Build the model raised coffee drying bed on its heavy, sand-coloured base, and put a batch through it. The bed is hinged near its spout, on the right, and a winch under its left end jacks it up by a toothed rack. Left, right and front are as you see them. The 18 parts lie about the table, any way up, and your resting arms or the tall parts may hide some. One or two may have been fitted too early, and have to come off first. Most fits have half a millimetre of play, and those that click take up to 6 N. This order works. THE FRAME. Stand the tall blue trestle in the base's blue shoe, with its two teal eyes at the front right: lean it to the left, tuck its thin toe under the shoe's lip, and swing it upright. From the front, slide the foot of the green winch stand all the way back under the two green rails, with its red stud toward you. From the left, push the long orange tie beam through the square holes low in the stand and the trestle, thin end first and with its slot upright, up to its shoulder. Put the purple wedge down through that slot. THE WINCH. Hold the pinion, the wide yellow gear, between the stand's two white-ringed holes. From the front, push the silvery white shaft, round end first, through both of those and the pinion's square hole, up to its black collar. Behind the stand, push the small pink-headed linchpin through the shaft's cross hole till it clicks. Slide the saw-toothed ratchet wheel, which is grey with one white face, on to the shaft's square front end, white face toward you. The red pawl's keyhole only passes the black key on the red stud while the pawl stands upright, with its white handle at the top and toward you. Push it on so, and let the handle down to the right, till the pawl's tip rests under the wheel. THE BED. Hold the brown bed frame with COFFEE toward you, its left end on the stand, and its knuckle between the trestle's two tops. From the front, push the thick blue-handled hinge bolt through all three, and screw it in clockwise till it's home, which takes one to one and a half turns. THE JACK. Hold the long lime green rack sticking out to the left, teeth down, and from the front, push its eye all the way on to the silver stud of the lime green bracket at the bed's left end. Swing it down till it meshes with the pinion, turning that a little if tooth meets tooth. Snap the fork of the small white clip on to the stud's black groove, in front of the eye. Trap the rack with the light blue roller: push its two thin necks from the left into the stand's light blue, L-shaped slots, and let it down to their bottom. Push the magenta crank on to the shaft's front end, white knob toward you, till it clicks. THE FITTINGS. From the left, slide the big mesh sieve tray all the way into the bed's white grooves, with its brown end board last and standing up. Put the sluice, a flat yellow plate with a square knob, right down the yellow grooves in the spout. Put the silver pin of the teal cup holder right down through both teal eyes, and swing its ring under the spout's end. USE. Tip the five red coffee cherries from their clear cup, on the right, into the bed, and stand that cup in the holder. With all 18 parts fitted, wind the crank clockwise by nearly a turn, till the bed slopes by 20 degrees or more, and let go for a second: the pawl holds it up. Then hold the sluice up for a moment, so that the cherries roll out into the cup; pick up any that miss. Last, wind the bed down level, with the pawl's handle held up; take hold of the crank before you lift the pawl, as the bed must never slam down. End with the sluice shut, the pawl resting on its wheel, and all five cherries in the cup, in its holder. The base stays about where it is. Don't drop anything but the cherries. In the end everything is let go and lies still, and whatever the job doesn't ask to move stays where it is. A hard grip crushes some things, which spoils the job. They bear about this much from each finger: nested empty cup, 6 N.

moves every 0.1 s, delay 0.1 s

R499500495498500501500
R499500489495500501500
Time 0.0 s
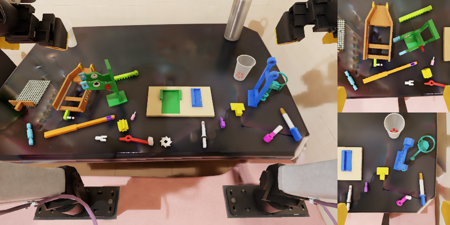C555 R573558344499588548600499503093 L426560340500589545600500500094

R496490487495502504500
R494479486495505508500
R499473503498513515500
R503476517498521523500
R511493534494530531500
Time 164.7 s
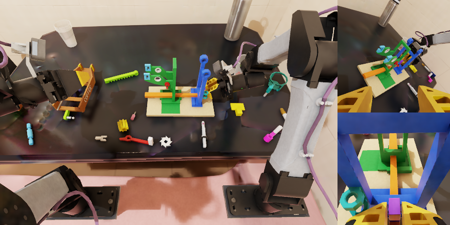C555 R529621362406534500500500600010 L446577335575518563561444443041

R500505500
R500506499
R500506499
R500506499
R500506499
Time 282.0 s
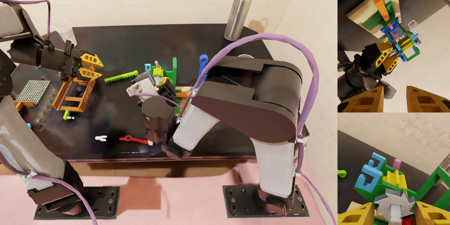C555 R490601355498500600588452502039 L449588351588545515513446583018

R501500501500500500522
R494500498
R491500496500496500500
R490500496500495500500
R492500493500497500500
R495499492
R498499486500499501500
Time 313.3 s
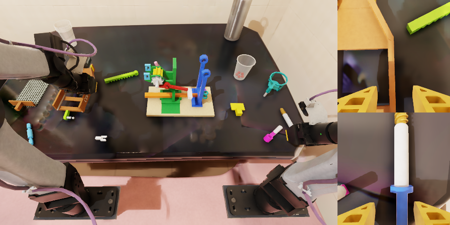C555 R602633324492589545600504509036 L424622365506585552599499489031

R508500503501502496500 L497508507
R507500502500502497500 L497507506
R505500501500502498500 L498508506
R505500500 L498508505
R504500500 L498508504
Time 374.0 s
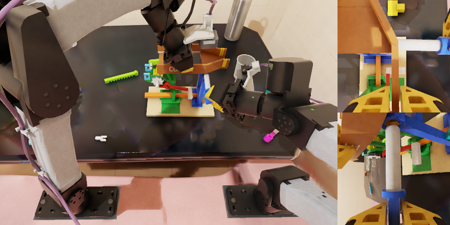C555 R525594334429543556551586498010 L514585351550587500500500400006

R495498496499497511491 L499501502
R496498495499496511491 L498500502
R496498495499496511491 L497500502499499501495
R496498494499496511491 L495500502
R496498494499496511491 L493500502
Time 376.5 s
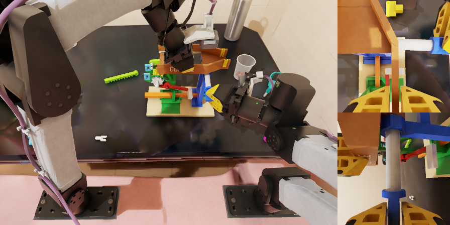C555 R525593335419517556521598499010 L514585351550587499499499400006

R500503495498497503491
R500503495498498502491 L499500501
R500503495 L499500501
R499503495 L499500501
R499503495 L499500501
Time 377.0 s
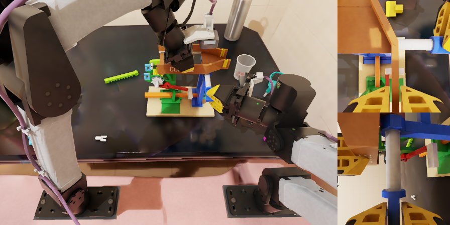C555 R525593335419516556519598499010 L514585351550587499499499400006

R499503495
R499503496
R499503496
R499503496
R499503496
R499503496
R499504496
R499503496
R499503496
R499503496
R499503496
R500506496498498499491 L499500501501499501525
R500508496497497498491 L499499501501499500525
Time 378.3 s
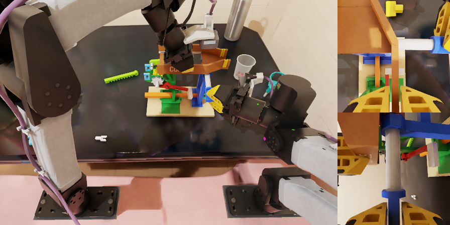C555 R525593335419516556518598499010 L513586352549587500500500400011

R500508498497497496491 L497497497499500500519
R501508500497497495491 L496494492497502499500
R502508502496498493491 L491486491496503499500
R503507505495498493491 L489478492497503499500
R502507506495499492491 L491472497500503497500
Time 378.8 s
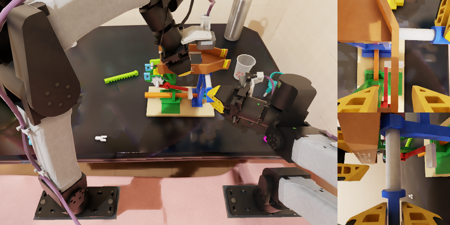C555 R526593335418518554522597501010 L510584352546589499503498400030

R501508507495500491491 L495473500502503496500
R501508507495500490491 L499483498501503496500
R502508508495501489491 L502490496500504496500
R502509509494501488491 L503495495499504497500
R502509510495502487491 L504496495499504497500
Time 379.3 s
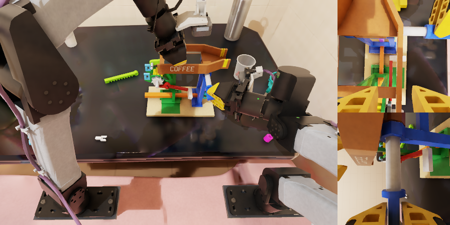C555 R526593337419525553530595501010 L507578353547588501504500400030

R502509511495502486491 L504495496500504496500
R503508511495502486491 L505495497500504496500
R502505511496502488491 L505495497500504496500
R500502510497501489491 L505495497500503497500
R500502507497501492491 L504497497499502497500
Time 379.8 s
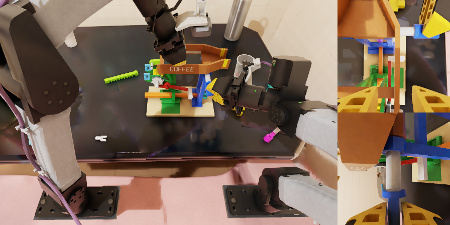C555 R526593341422534553540592501010 L508577352548588500501500400030

R501503505497501494491 L502498498
R501503503497501495491
R500502502497501496491
R500502502497501496491
R500502502497501496491
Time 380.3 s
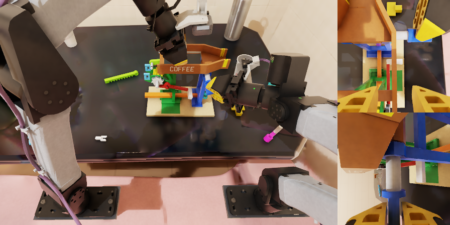C555 R526593341423536553542591500010 L509577352550586499500499400030

R501503502497501497491
R500503501498501498491
R500503499
R500503499
R500502499
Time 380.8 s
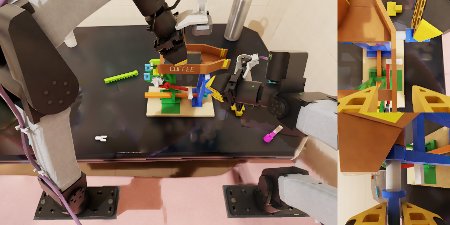C555 R526593342425538553545589499010 L508577352550586499500499400030

R500502498
R500502498
R500502498
R500502498
R500502498
R500502498
R500502498
R500502499
R500502499
R500502498
R500502499
R500502499
R500502499
R500502499
R501504500499500498491
R502507502498501495491
R503507502498501495491
R503507505498501493491
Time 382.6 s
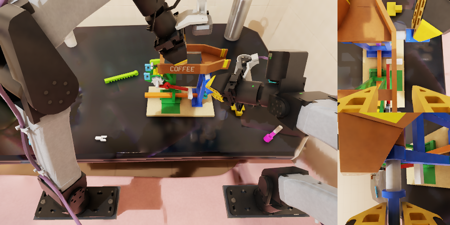C555 R526593342425540553546589499010 L508577352550586499500499400030

R503508508499501492491
R502508508499501493491
R503508510499501492491
R503507510499501492491
R504507510499501492491
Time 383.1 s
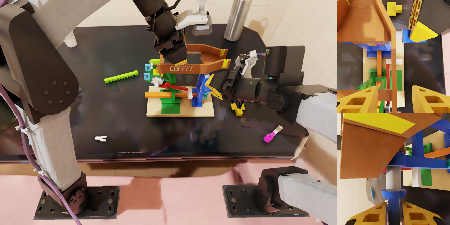C555 R526593344428544553551586498010 L508577352550586499500499400030

R503506510499501493491
R502504510499500494491
R501503510500500495491
R502503508500500496491
R502504507500501497491
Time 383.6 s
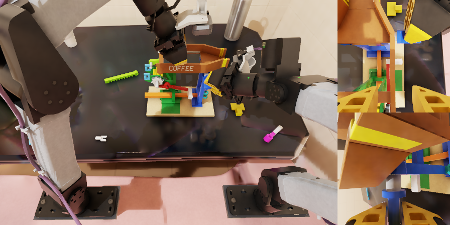C555 R525593346429548552555583498010 L508577352550586499500499400030

R502504506
R502504506
R502504506
R502504506
R502504505
R501503502
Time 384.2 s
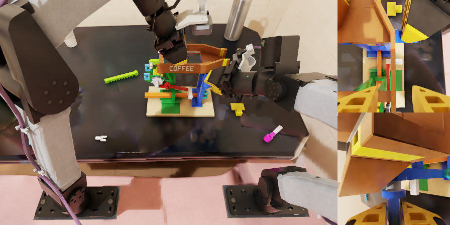C555 R526593347430549552556583499010 L508577352550586499500499400030

R501503501
R501503501
R501503501
R503503501 L497500496498500502500
R504503502499502499491 L493498491496501503500
R504503502499502499525 L488489497498500504508
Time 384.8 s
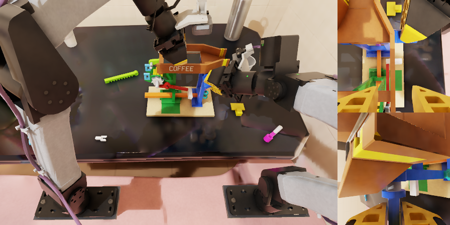C555 R526593347430549552557582499010 L508576351550587498500498400030

R504503502499502499525 L483483505501499505508
R504503497498500499519 L476482528507496506505
R501498489498497501500 L469485545512494508500
R504494484498495502500 L462494559514491510500
R507492478498494502500 L457502565514489512500
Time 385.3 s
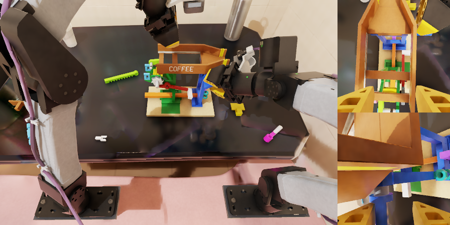C555 R528596348434552553559581494033 L500566364547587513507511401037

R512484480501495500500 L456510559511488513500
R515479481503497499500 L456514552509489513500
R513476487509496496500 L458519539505490513500
R507472493515495494500 L461521533503492512500
R501471497520493491509 L465523526501493512500
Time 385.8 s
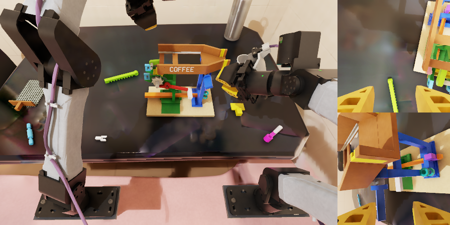C555 R536591345438553558563578496033 L483569384532590529521524405037

R499471499523493488509 L467524523500493512500
R498472500527492483505 L469527518498494512500
R496471501530491478500 L469528517497494511500
R486469497535487473500 L470531514495494511500
R479468494538484469500 L470534512494494511500
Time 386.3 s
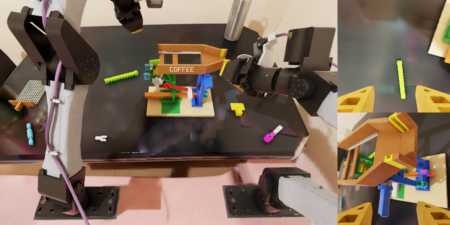C555 R537585345446551567578560517042 L471577391519594530527524407037

R473467489539483470500 L468538509492494512500
R473469487537483472500 L466540505490494513500
R478472492536488474500 L462549503487494515500
R483474497536492475500 L459557500484494516500
R487477504536497477500 L459559497483494515500
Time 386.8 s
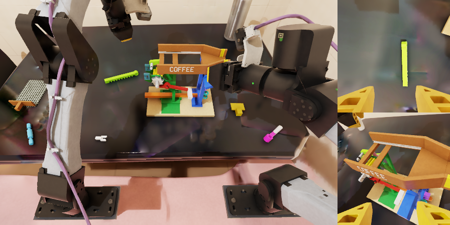C555 R526576341448541575585517550042 L458590394505598521532518407037

R488477508537500479500 L460557494484495514500
R490477513538507481500 L464555496487496513500
R492476516539512482500 L468554501491497511500
R497481516537518485500 L476553502494499508500
R503485514535523488500 L481554499495499506500
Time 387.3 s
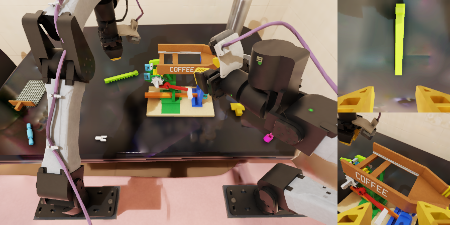C555 R520574344461523589585473545042 L446609392493600503538506407037

R511500504529527490500 L487545493494500505500
R517508495525528492500 L491529492496501504500
R522511486520525494500 L495512497500502503500
R525510482517522496500 L496506498500502503500
R524505481513517499500 L496500500501501503500
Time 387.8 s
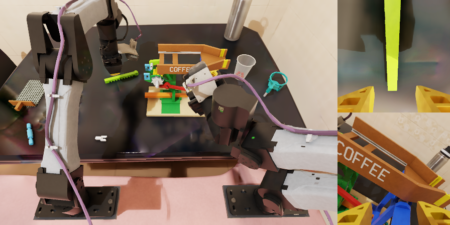C555 R522589343490509599582445513042 L443623388491599495538499408037

R521504483510513500500 L496497500502501503500
R515501489508507501500 L496497500501501503500
R508503494505502501500 L496497499
R506502500503501501500 L497496498
R506499505503501501500 L498496499
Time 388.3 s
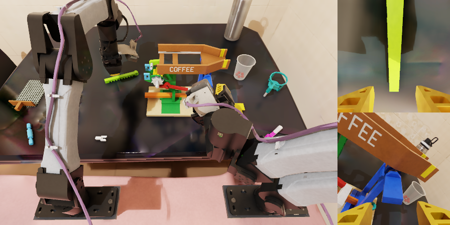C555 R528593340503504600580440500042 L442623389489599495538500407037

R504498504 L500496499
R502497502502498502500 L500494500
R498495499502496503500 L501495500
R497495498502496503500 L501495500
R497495498502496503500 L501496500
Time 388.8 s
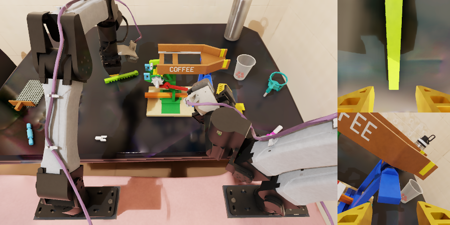C555 R529594341506504600579439497042 L442622388488599496537501407037

R497495498502496502500 L501498500
R497495498502496502500
R497497498502496502500
R497499499501497501500
R497501499
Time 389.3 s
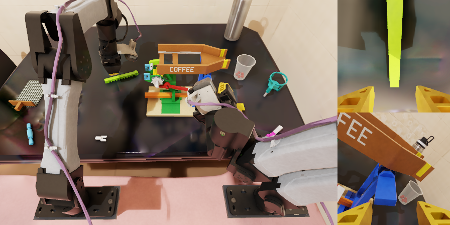C555 R529593341505502600581441497042 L442622388488599496537501407037

R497501500
R498502500
R499502500
R500503500
R500503500
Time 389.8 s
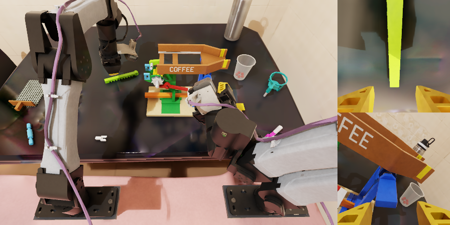C555 R529592341503501600581441498042 L442622388488599496537501407037

R500503500
R500502500
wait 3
R495497504502497509500 L502505506503500499500
R490492507504494519500 L503509512506501499500
R493496513503496519500 L503520510505501499500
